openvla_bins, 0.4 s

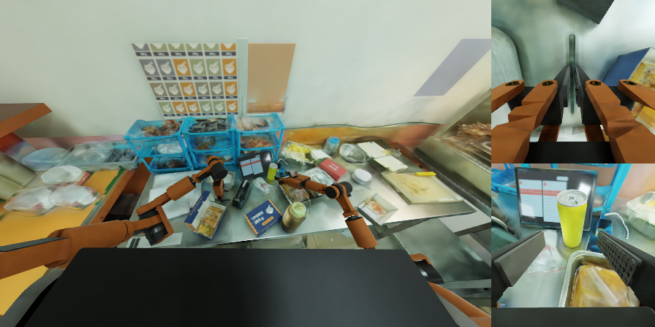R 211 72 840, -41 -13 90, 87 -35 34, 71. L -142 213 830, -1 69 73, -1 73 -69, 7. Base. Camera 770, 1 -69 -73

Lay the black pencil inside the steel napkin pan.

128 128 128 128 128 128 255 127 108 109 129 127 128 11 128 128 128
